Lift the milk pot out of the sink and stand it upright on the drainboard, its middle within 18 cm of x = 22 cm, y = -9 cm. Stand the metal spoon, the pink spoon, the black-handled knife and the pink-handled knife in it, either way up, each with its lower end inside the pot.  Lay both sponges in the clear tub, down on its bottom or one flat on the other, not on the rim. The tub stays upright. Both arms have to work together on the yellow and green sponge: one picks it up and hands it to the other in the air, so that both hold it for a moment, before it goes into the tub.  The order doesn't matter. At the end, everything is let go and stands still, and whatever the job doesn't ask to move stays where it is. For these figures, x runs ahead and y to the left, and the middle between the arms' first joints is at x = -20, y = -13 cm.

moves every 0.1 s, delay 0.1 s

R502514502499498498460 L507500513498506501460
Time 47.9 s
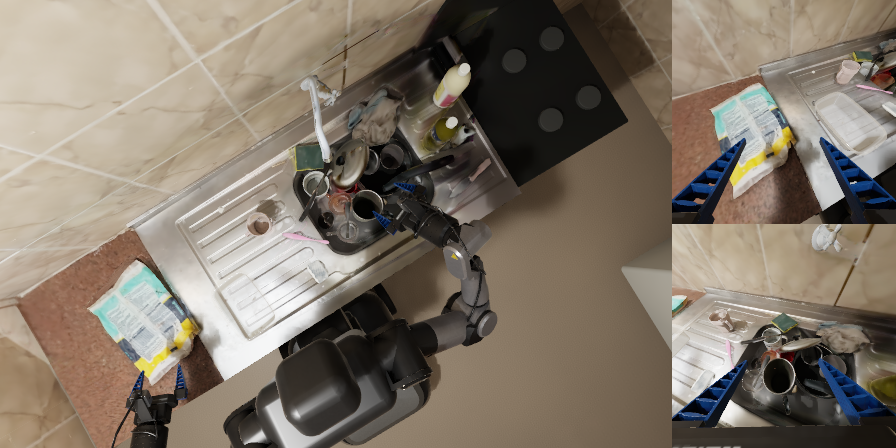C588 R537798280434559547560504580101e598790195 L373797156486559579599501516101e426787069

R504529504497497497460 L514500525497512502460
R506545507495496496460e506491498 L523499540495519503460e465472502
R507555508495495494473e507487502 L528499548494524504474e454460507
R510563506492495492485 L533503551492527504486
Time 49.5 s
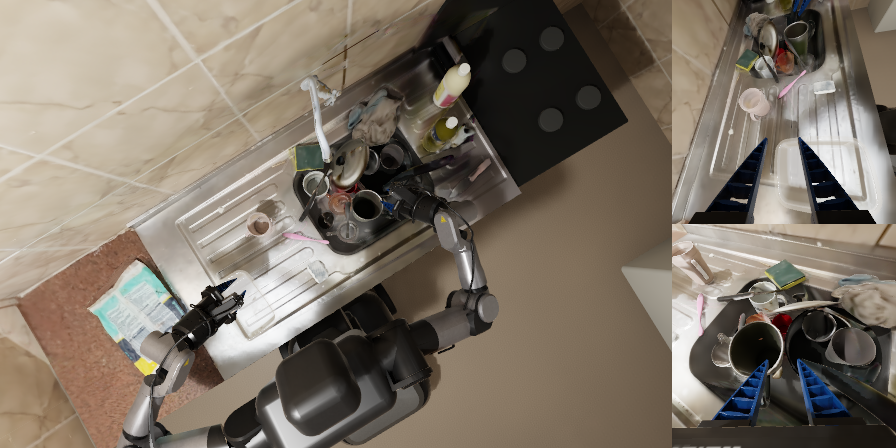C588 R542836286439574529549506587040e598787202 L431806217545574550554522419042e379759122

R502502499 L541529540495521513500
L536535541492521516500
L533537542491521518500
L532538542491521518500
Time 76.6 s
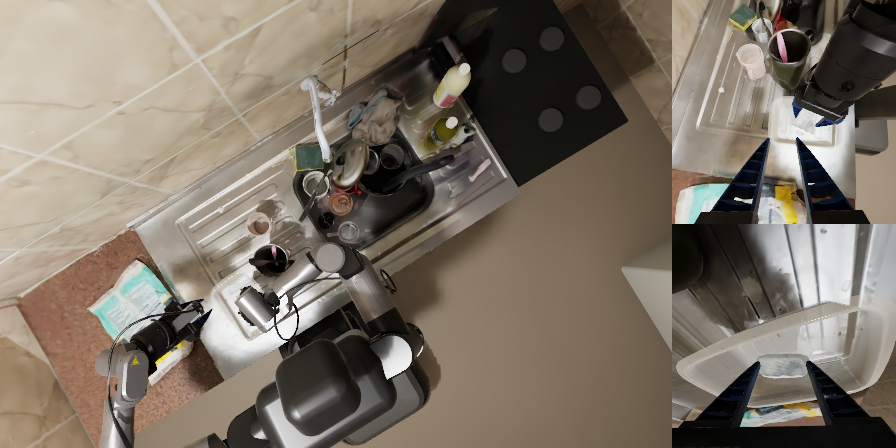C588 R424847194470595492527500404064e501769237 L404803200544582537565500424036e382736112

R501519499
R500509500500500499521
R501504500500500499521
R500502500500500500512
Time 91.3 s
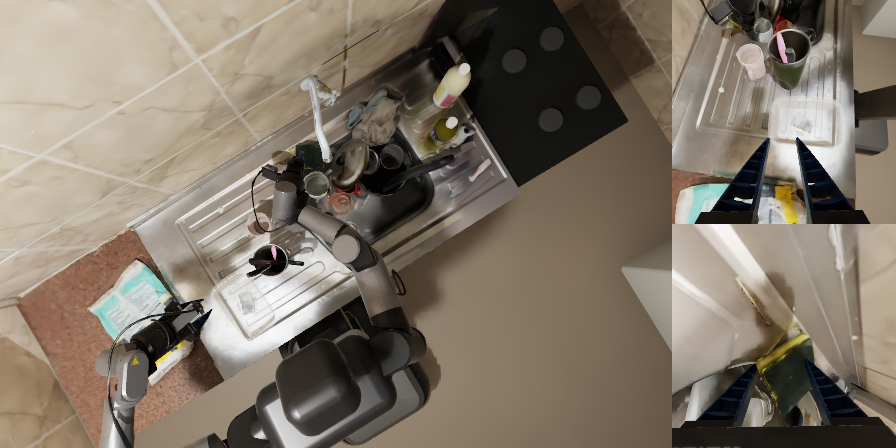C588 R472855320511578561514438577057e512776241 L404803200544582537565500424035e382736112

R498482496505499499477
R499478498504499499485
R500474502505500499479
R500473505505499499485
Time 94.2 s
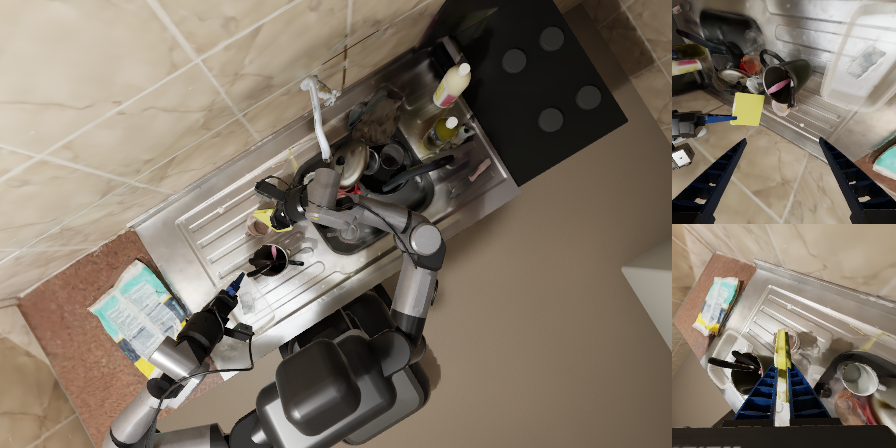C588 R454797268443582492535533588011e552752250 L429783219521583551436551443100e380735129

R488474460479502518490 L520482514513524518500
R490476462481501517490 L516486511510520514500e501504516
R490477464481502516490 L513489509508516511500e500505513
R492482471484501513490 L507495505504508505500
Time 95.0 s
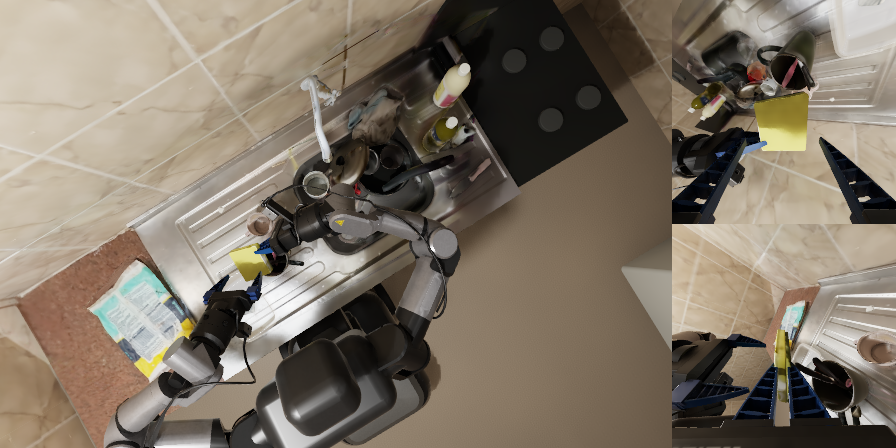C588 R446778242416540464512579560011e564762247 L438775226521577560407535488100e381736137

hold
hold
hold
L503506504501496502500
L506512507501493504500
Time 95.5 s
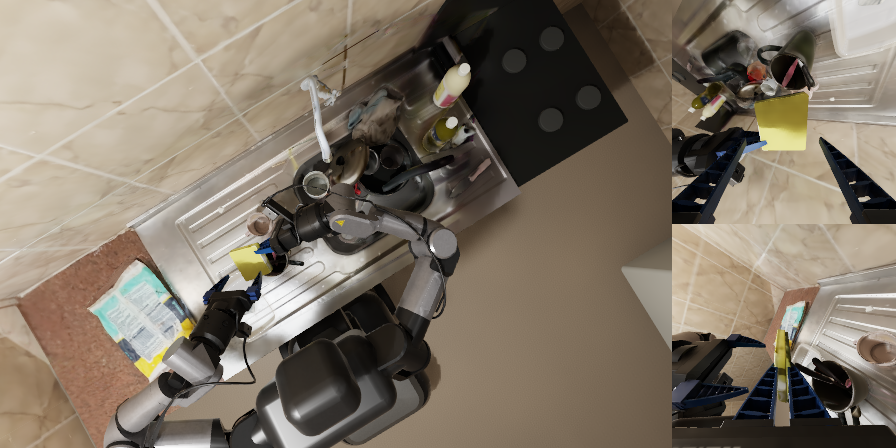C588 R446778242416540464512580559011e564763246 L438775226520577561407535486100e381736138

L510517508500494506500
L509519511501493506500
L508518511501496504500
L507516510500498503500
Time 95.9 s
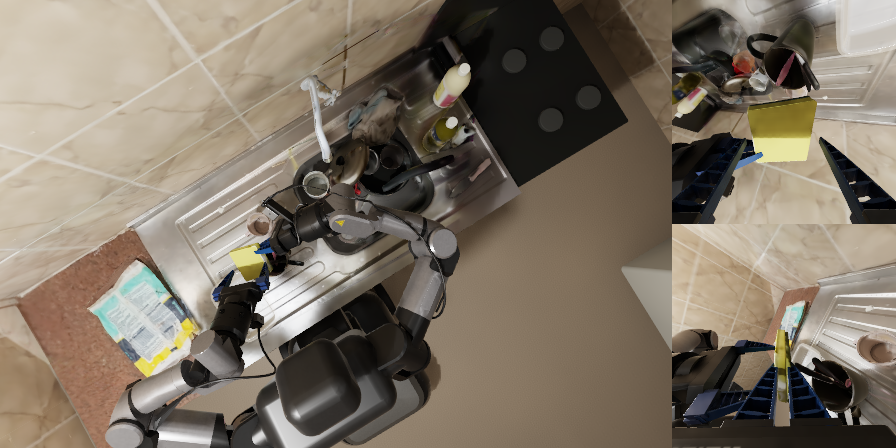C588 R445778242416540464513580559011e564763246 L441781231508577563407528477100e384737148

L503512508e505494509
L502509506e503491502
L499504504500500501472
L500502501500500500472
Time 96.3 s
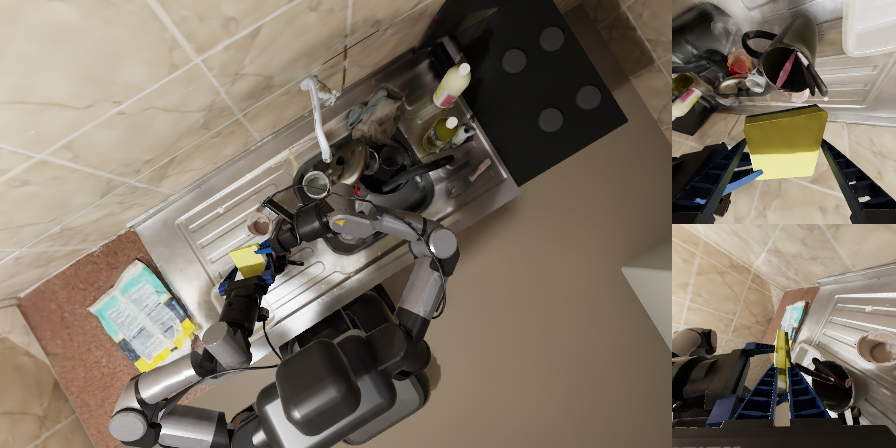C588 R445778242416540464513580559011e564763246 L442786234505577563407527475100e385736152

L500500500500500500483
L500500500500500500487
L500500500500500500487
L500500500500500500487
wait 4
R500500500500500500531
R500500500500500500531
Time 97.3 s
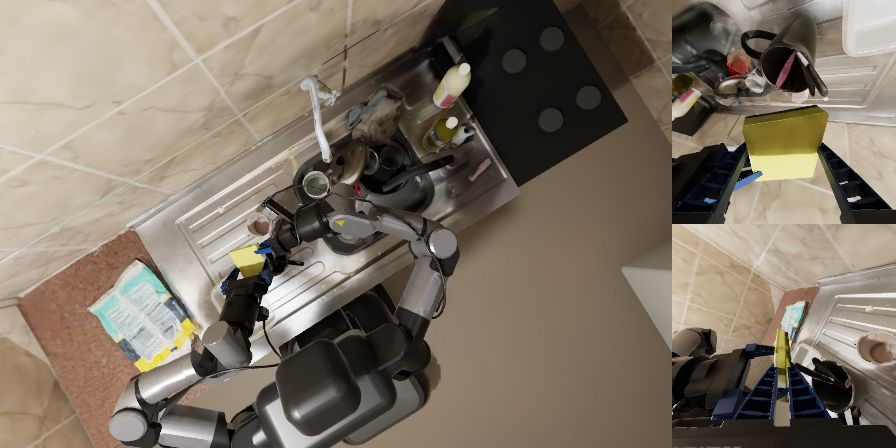C588 R445778242416540464513580559015e564763246 L442786234505577563407527475085e385736152

R500500500500500500522
R500500500500500500505
hold
hold
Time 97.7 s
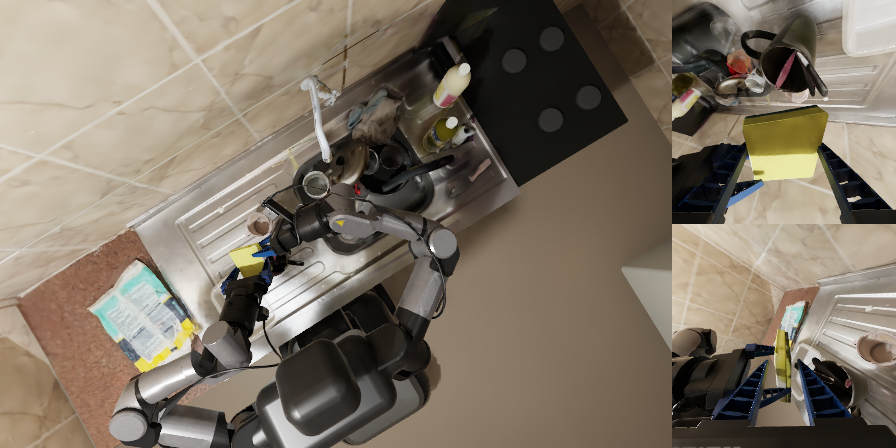C588 R445778242416540464513580559041e564763246 L442786234505577563407527475085e385736152

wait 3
R513496505 L496511491495498500490
R525493509501499500500 L491521481491497499490
R539497515504499500500 L486533470486495499490
R548502518506498500500 L483542463482493500490
R556511519509497499500 L481547458479493499490
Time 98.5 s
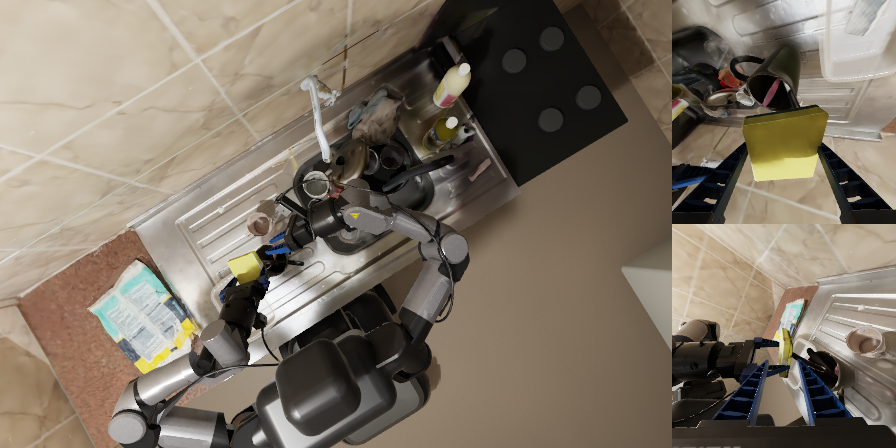C588 R458776245417541463510577563041e572761243 L438796225503586550409523466085e384737150

R560516518510497499500 L480548456479493499490e496504492
R562520517510497498500 L479549456479492499490e496505493
R562522517511497498500e529493476 L481552452477492499490
R562523517511496498500e525493477 L482550460480493499490
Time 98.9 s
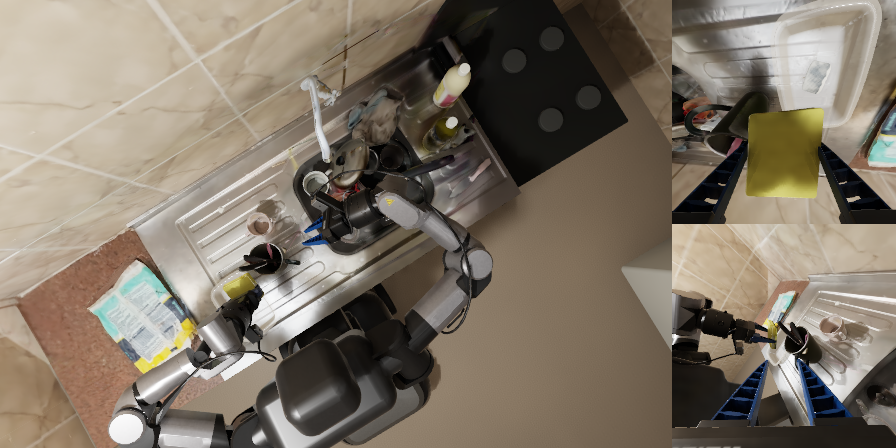C588 R482783251420548464505565576041e586756234 L430816207500597522414511451084e383740148

R562523516511496498500 L485549466483494499490
R562522516511498498500 L490548476488496500490
R562522516511499497500 L495546484493498500490
R559522517511504495500 L499539491496499499490e501514506
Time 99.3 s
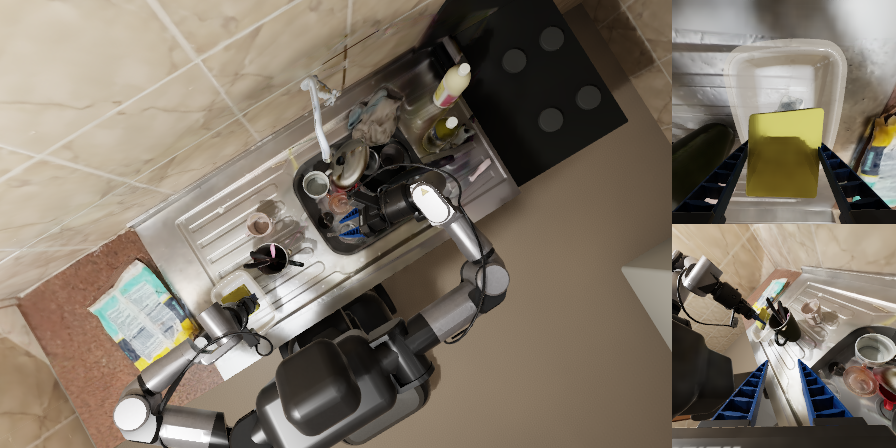C588 R508791257423555468499549587041e595754225 L424835195499600502418501443084e382748148

R555520519512509495500 L500532495e502511506
R552519518513515493500e522509460 L500521499
R548517518513520492500e522508454 L501515497
R548517518513522491500 L501507498500500500514
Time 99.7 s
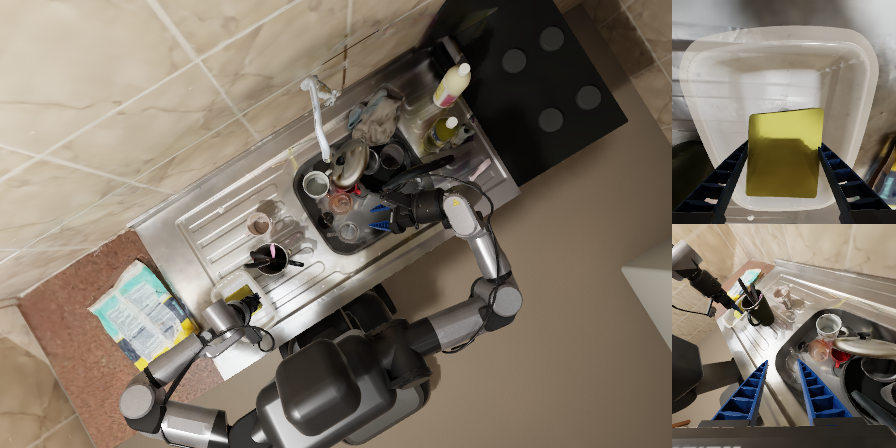C588 R527798265425564487513534593041e602756214 L424846194500600500418500443084e382752150

R547517519514523492500 L501503498500500500512
R545515518514523492500 L501493499500500500507
R546515518514524491500 L501485499e501486499
R546515518514523491500 L500471502500499500500e500477496
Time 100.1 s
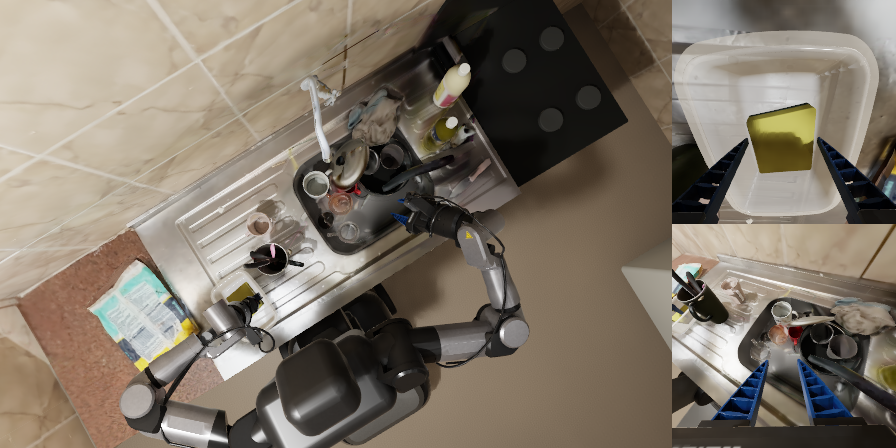C588 R549806275438573531551508585041e608763192 L424846193500600500418500443095e382752150

R545516517513523492500 L498462502500498499500
R545518517510525494500 L495459506501493497500
R545520516507526495500 L492460508501487495500
R546522517502528498500 L488467511500480492500
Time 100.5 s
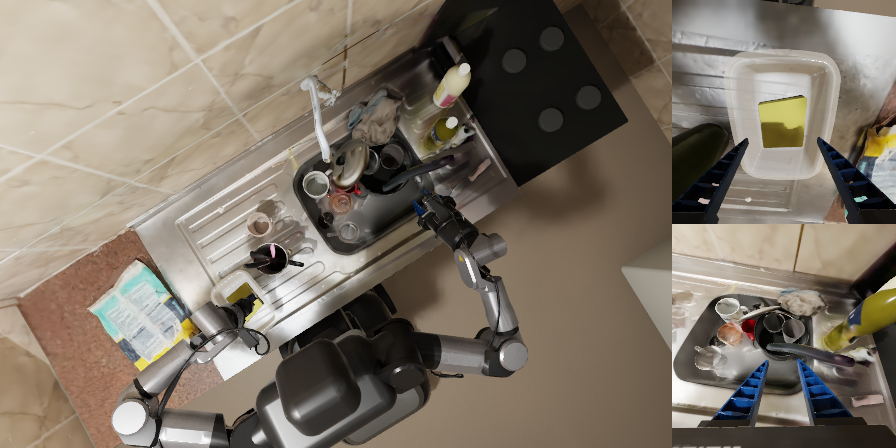C588 R569813284464570562579487560041e609766178 L423831194504600499423502436095e381743146

R544523518499529502500 L485474513499474489500
R546524521498530503500 L482479513499470488500
R544524523497531504500 L481482513499469487500
R544524523497532505500 L482483512499469487500
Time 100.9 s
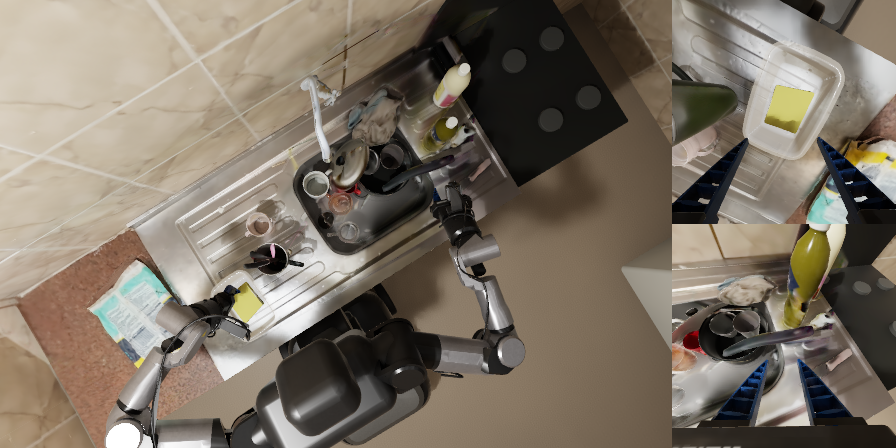C588 R589823291494571570598490518041e608770179 L417820198520598502455511411095e380739138

R543523524497531505500 L482483512498469487500
R543523524497531505500 L481483512498469487500
R543522525497531504500 L481484513499468487500
R541521524497530504500 L481483512499469487500
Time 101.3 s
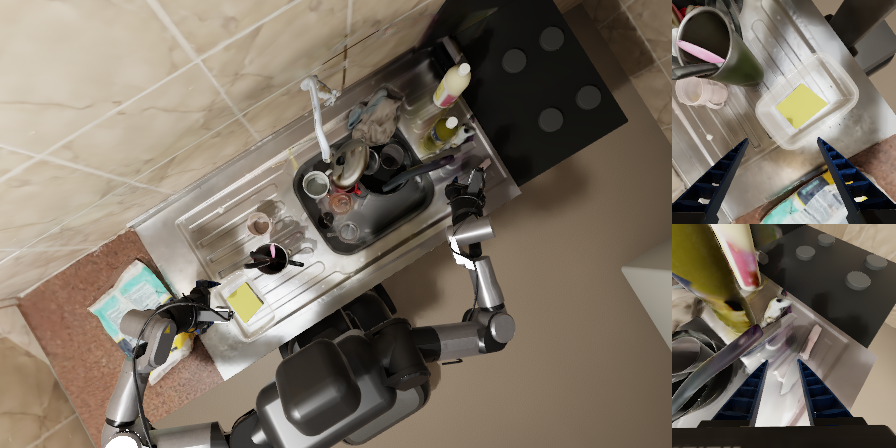C588 R609833300522575562595497470041e604778193 L409813204536592513503513401095e380738131

R539519523497529504500 L481483512498469487500
R531515519498523504500 L482484512498470488500
R523511516499518503500e476513536 L483485511498473489500
R512505509499510501500e481514521 L486488508499478491500
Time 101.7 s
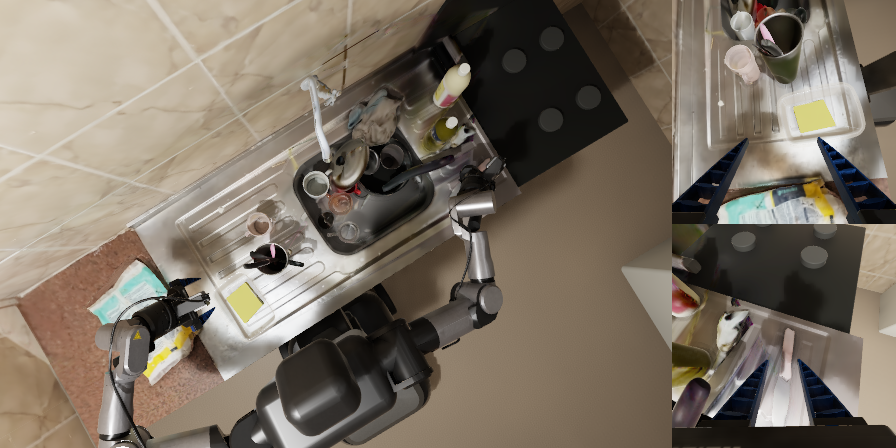C588 R624841307538579548579500439041e598781209 L403806208543586528544507410095e380738126

R497503506500503502500 L489492506499483492500
R499499503 L494497502499491496500
L498500500
hold
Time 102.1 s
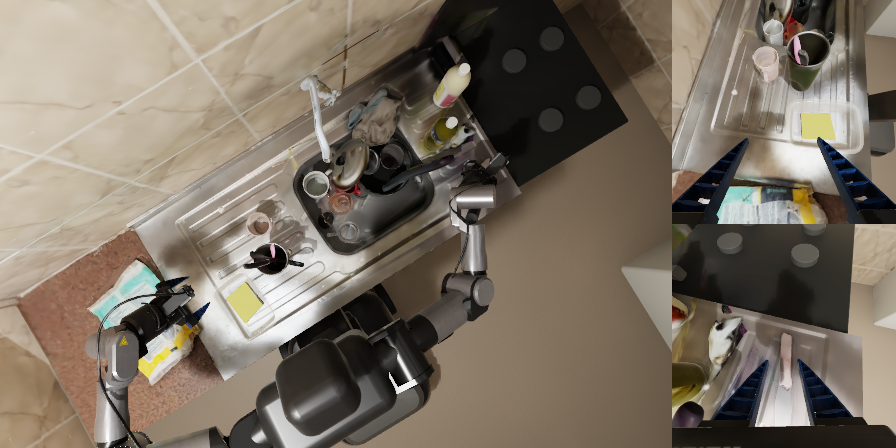C588 R626842309541580544573500432041e594784215 L398802211543582538565500424095e380737123

hold
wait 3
R503506502499500501500
R507513505498500502500
R509519507498501503500
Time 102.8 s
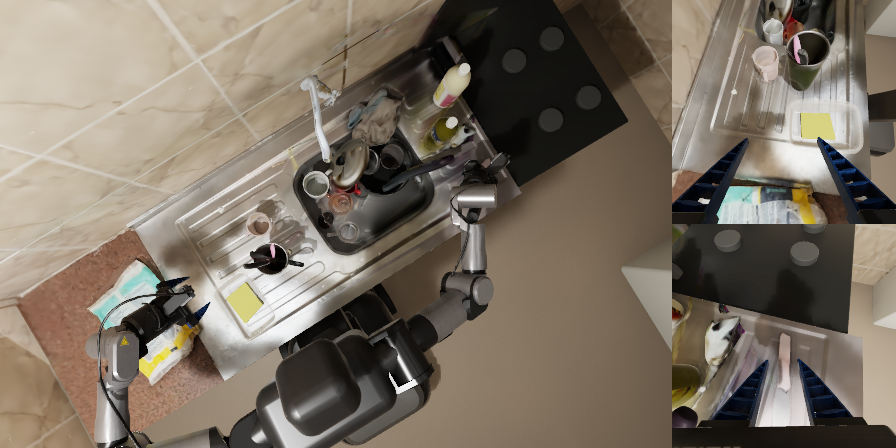C588 R628844309541581543573499432041e592784216 L398802211543582537565500424095e380737123

R510521509498501503500
R508519508498501503500
R507515508499501502500
R505510507
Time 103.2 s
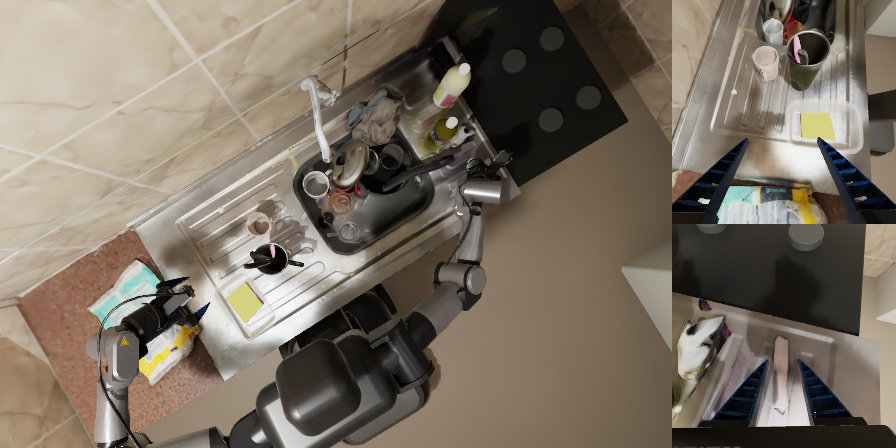C588 R632852312539583540573499431041e588784222 L398802211543582537565500424095e380737123

R502507506
R500503504500501501460
R499500502500501501460
R500498501501500500474
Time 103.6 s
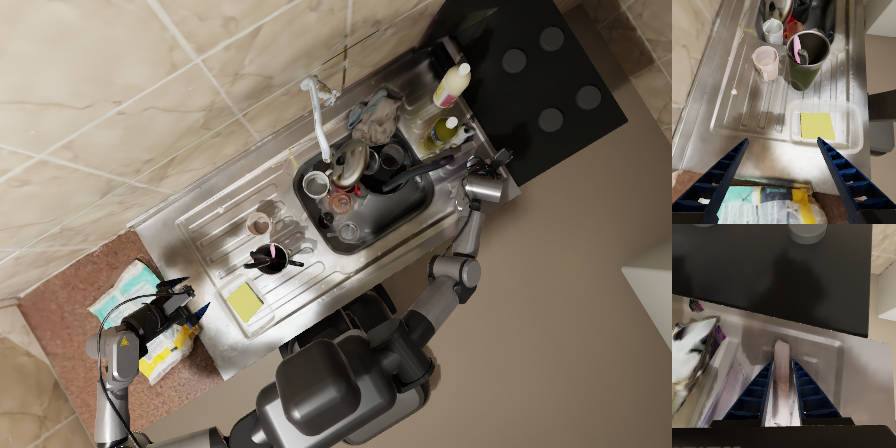C588 R633856314538584539572500431023e584782227 L398802211543582537565500424095e380737123

R501498500500500500480
R501499500500500500480
R500499501500500500480
R495495497
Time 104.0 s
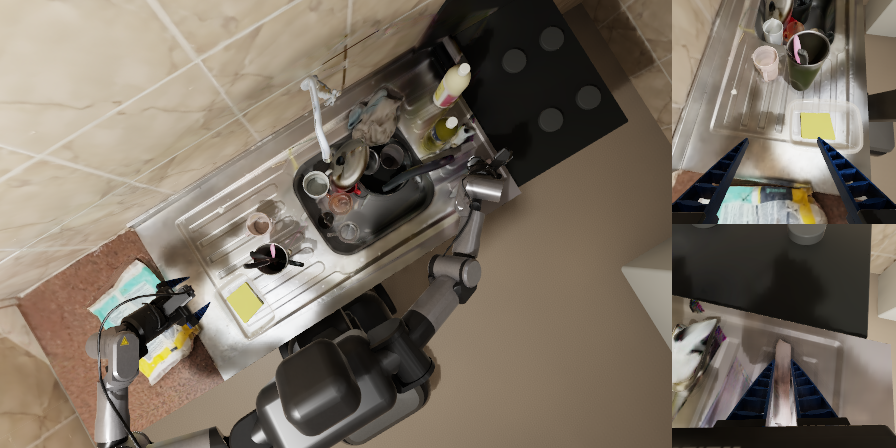C588 R633855314538584539572500431021e585783227 L398802211543582537565500424095e380737123

R491492494
R485494485500500499490
R478495478500501500490
R473500472499501499490
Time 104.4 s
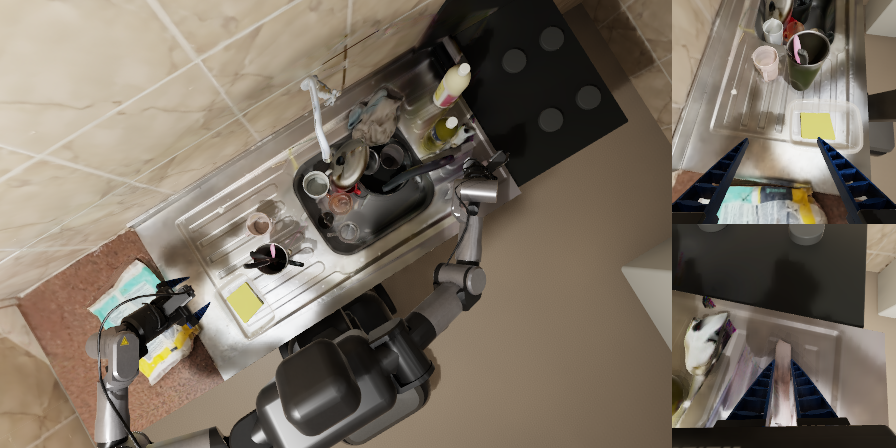C588 R627852310538584539571501430021e588785220 L398802211543582537565500424095e380737123

R470502470499502499490e501526470
R473506474e494528476
R477507481
R488506488
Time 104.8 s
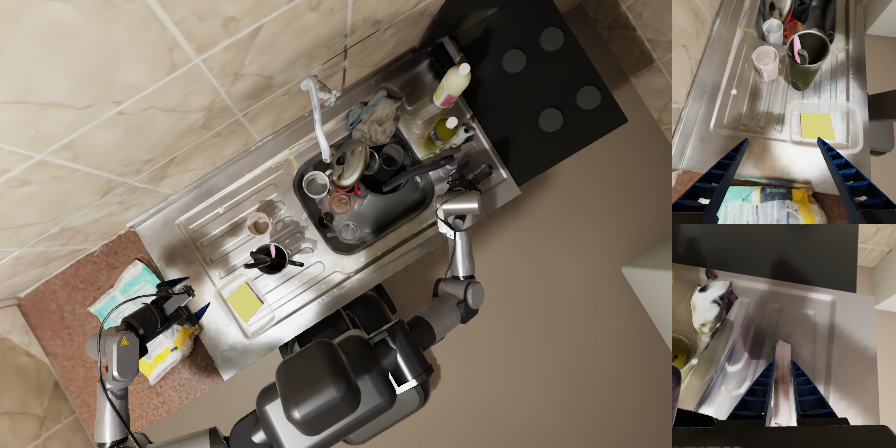C588 R616853300539584538570500428021e590794210 L398802211543582537565500424095e380737123

R495507493500501499490
R499504497500501499515e492510498
R499502498499500500515e493509499
R498500501501500501512
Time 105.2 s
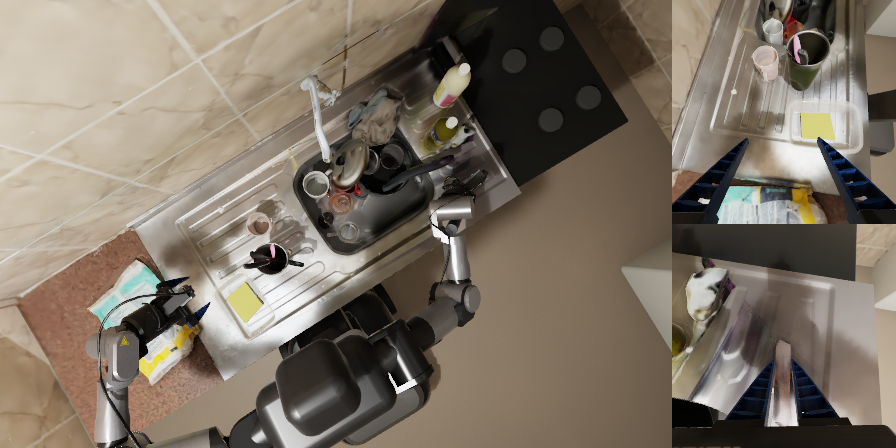C588 R613855297540584537569499428027e588797207 L398802211543582537565500424095e380737123

hold
hold
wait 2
R501500499495500505500
R500500499490500510500
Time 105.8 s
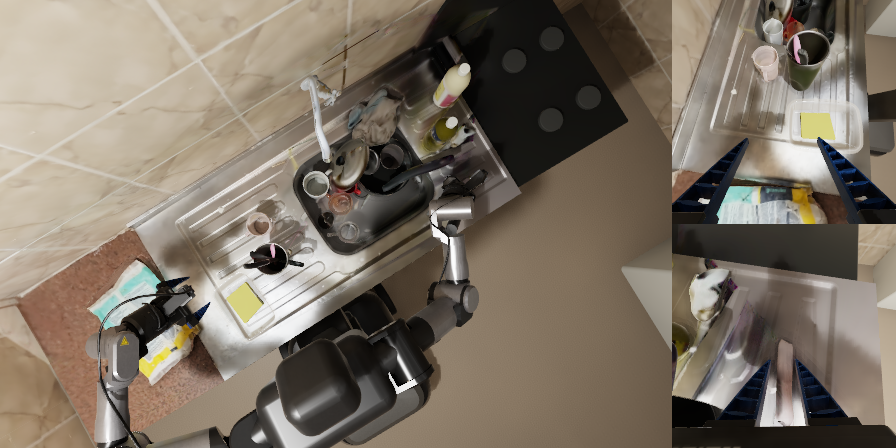C588 R613855297538585536569500428034e587797208 L398802211543582537565500424095e380737123

R501495504488501513500
R499496504486501516500
R499495504488501514500
R498496504490501512500
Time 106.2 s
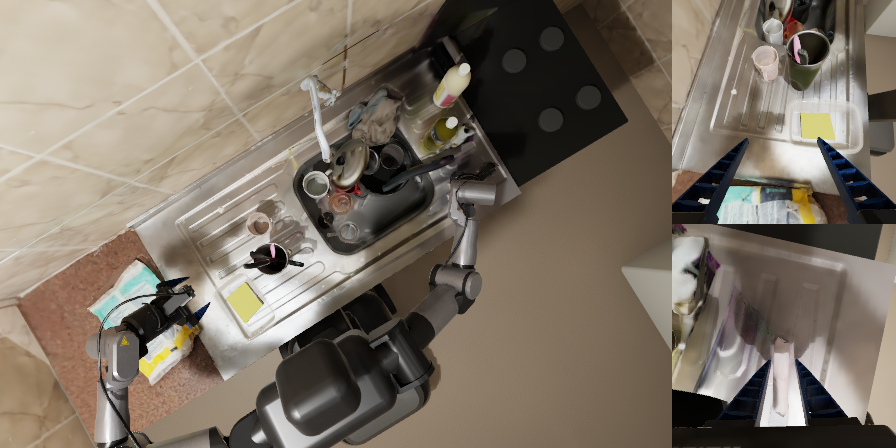C588 R613856296523595520570499428034e587789219 L398802211543582537565500424095e380737123

R497498503495501507500
R497496505500502503500e500490506
R498500502e503496500
R502499500
